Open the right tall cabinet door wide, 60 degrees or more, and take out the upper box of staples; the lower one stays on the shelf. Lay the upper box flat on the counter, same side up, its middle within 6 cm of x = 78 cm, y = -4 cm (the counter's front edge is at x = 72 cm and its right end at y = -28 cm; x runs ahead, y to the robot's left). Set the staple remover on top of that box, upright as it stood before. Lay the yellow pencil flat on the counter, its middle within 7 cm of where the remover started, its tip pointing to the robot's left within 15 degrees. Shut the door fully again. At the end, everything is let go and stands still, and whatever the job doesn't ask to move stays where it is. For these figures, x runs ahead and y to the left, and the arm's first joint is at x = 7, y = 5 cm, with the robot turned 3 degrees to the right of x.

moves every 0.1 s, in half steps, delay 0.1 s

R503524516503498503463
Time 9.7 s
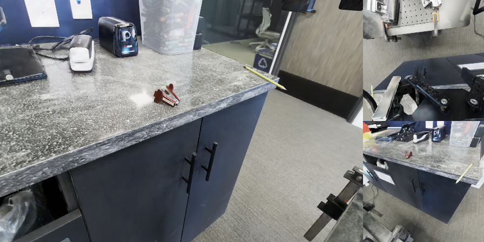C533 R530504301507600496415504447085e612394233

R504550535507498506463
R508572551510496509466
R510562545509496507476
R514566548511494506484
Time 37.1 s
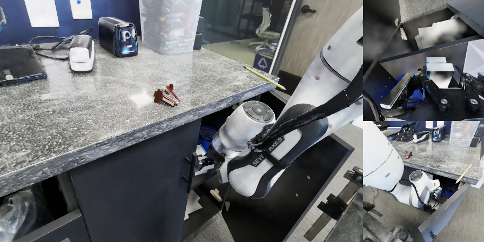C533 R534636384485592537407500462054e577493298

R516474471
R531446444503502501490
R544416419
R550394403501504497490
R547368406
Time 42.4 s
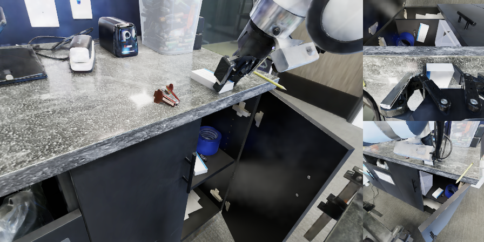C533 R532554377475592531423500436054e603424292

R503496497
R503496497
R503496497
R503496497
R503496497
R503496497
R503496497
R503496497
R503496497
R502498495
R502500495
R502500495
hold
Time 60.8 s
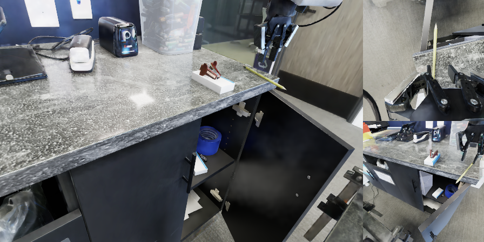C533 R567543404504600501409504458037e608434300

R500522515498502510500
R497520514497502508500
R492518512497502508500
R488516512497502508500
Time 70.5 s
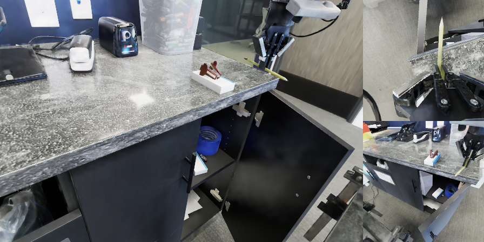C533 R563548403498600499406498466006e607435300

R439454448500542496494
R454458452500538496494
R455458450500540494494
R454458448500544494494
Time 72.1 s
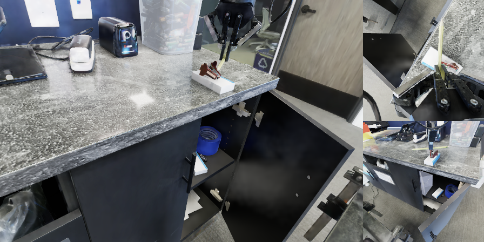C533 R527537378498600499407499536006e592424288

R458492461502538495494
R449492456500540496494
R446492453500546496494
R460492462500538496494
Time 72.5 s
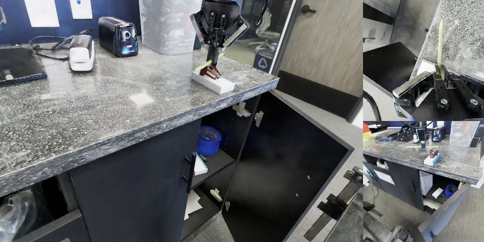C533 R518537372498600499415499553006e588424285

R452496459502540495494
R446500455502542495494
R450502458501540497494
R445516456501534497494
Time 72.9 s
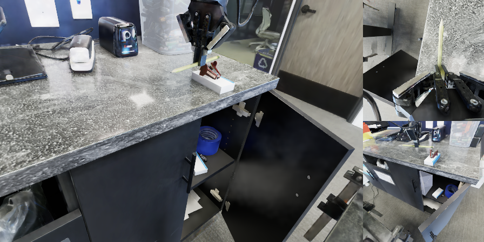C533 R510537365499600499426500567006e584424283

R443532457501530497494
R441546458501526497494
R455540471501520497494
R461548480503516497494
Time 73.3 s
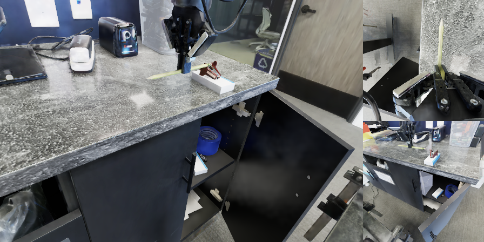C533 R502541358499600499433500574006e580425281

R469548487503512497494
R470548491503510497494
R470546491501508497494
R474538496503508497494
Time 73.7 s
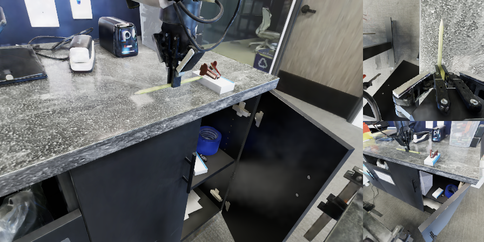C533 R498548354499600499435500576006e577428281

R479532502503508497494
R483528507503506497494
R487526510503506497494
R488524512503506497494
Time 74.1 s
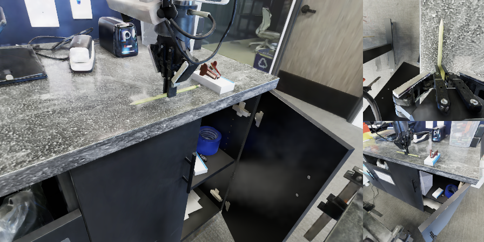C533 R497552353499600498436501577006e575430282

R488524512503506497494
R488526512503506497494
R488520512503504497494
R488516512503504497494
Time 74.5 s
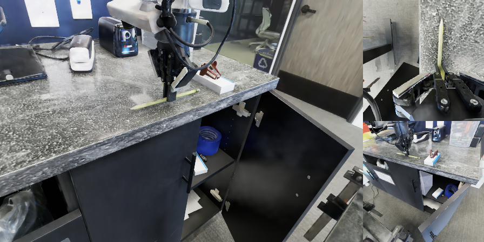C533 R497554353499600498436501577006e575431283

R488510512503504497494
R488506512503504497494
R488506512503504497494
R487506510503504497494
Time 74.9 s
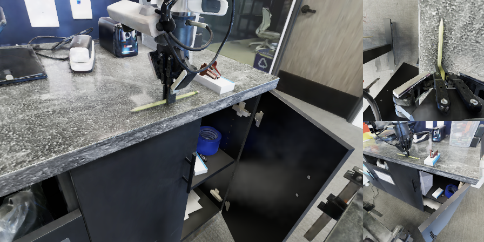C533 R497555354499600498436501577006e574432283

R490506508
R495506504
hold
R505500502
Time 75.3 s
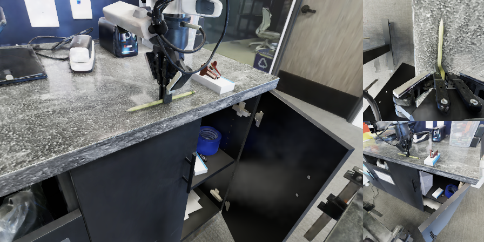C533 R495556355499600500438500578006e573434283

R506500500
R508498499
R506498498
R504498498
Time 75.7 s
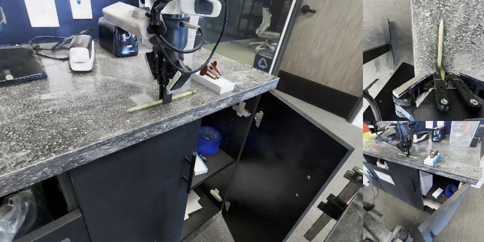C533 R495556355500600499438501578006e572434283

hold
hold
hold
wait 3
R501498497501500502530
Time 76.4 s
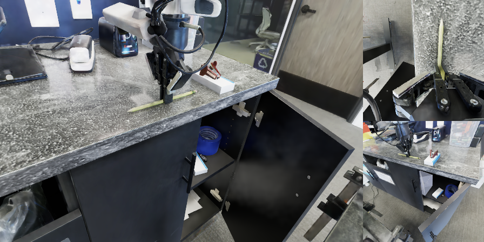C533 R495556355500600499438501578006e572434283

R501498497500500500530
R501498497500500500528
R501498497501500502519
R501498497501500502511
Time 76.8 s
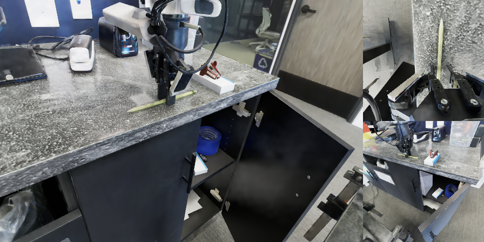C533 R495556355501600499438501578033e572434283

hold
hold
hold
hold
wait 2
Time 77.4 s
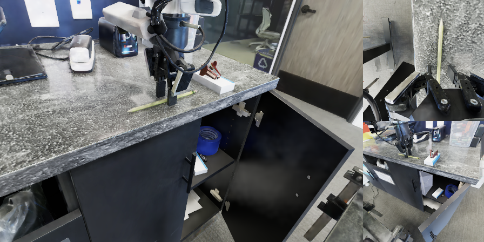C533 R495555355500600500438501578036e573434283

hold
hold
R510462498499500498464
R519424499501500497464
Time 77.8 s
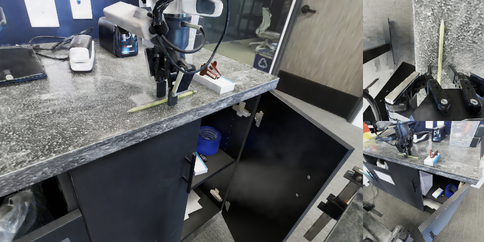C533 R496555355500600500438500578033e574432282

R550426494501498493468
R579442486502498488477
R604468480502496484485
R586488483501496487494
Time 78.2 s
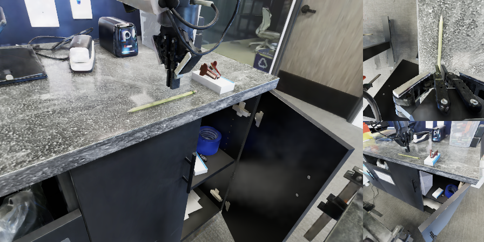C533 R502546355502600502438499578000e577426279

R587498485501496487500
R588500487502496488500
R596500490503494488500
R574498495505494491500
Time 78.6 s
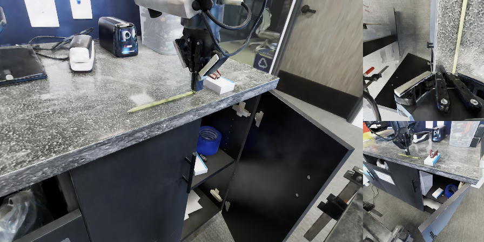C533 R515546352508600502437503578000e581420277

R578498500505494491500
R582498504505494491500
R594500506504492490500
R573500508503494492500
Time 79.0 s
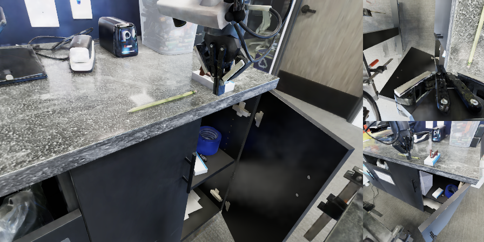C533 R527547351513599505437505578000e584416274

R573500513503492492500
R576502520503492492500
R586506524505490491500
R566504522504492494500
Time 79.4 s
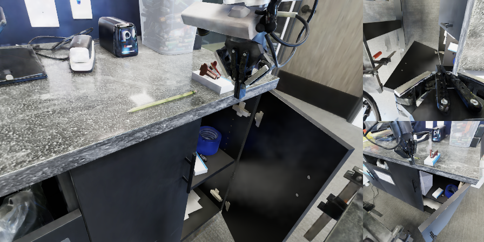C533 R538548353517598506437506577000e587414273

R570504527504492494500
R572504531501492493500
R583506537503490492500
R564504534502492495500
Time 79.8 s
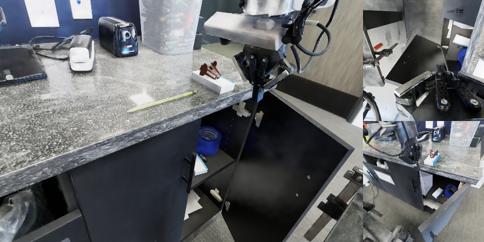C533 R549550355521598508436507577000e589413274

R567506535502492495500
R571506535503490492500
R582508539502490490500
R564504534503492492500
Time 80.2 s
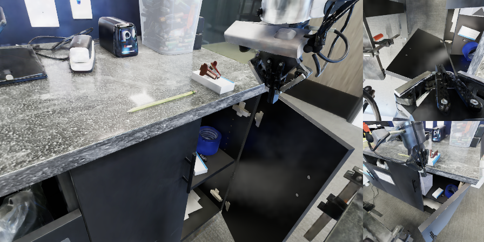C533 R560552358524597509436509576000e591413275

R565506536501492493500
R571508540503490492500
R581510544503490492500
R564510538503492492500
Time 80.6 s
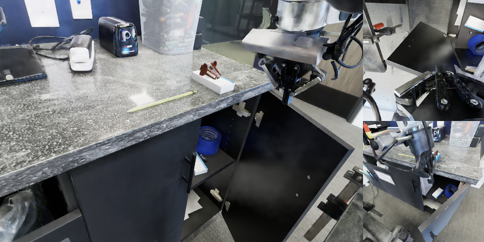C533 R571554362527596511435510576000e593413276

R566512539501492493500
R570514542503490492500
R581518548502490490500
R566516544503492492500
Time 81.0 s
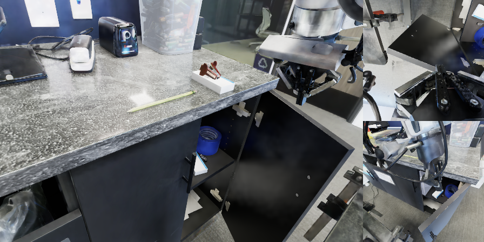C533 R581555364530595512435511575000e595413277

R569518545502492490500
R572520548502490490500
R583522552502490490500
R564518545501490491500
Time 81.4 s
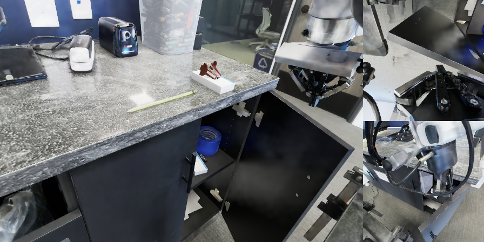C533 R592557368533593514435512575000e596414279

R549542540499488492500
R535564537499484492500
R517574534497482493500
R507574532497480493500
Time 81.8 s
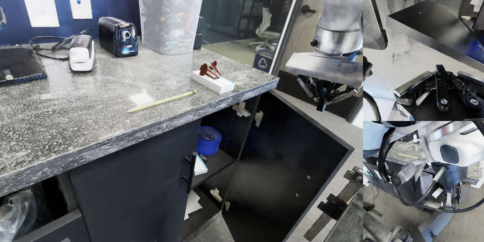C533 R598563368534593514433513573000e596417282

R492552534494474492500
R482528534493468490500
R471510534492464490500
R463502531492462490500
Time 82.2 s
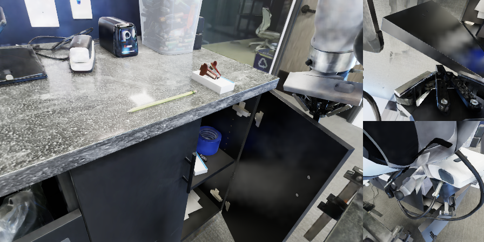C533 R596570367534593515426517565000e594421285

R459500522492454490500
R452502509491448489500
R446502501492442490500
R443500494492440492500
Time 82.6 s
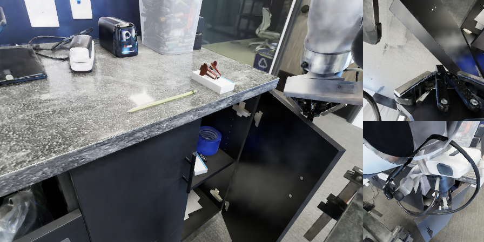C533 R591570367534592518414522547000e593421285

R443500483492438497500
R445498478491438499500
R447494477492438501500
R448490479493440503500
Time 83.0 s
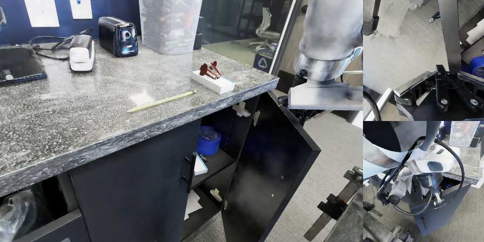C533 R583572363527593523405523520000e592420284

R448488481493440505500
R447486483493440505500
R443486487495440509500
R440488491494440511500
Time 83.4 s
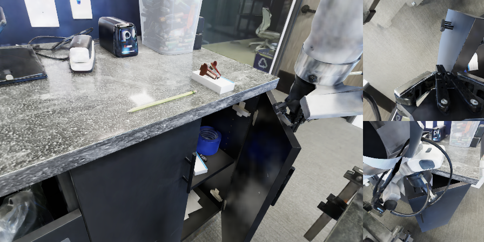C533 R574571357516595525402519492000e593418283

R439488495494440511500
R438490498494440511500
R438490507498442512500
R434492513503442512500
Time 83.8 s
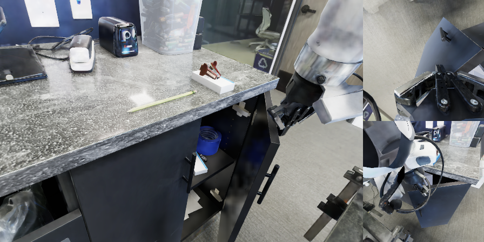C533 R564571353502597524407510465000e597418284

R429494523509442511500
R426502531514442512500
R434522543520454511500
R446528553521468509500
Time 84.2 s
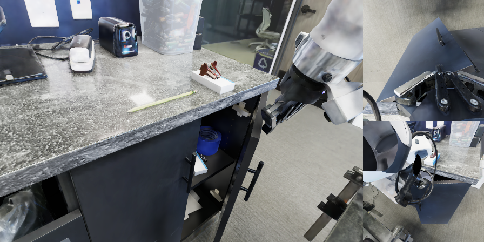C533 R554569352487596526418504443000e595420285

R448546572530474509500
R455542569526482504500
R456558581526488504500e363612504
R458574591526494504500
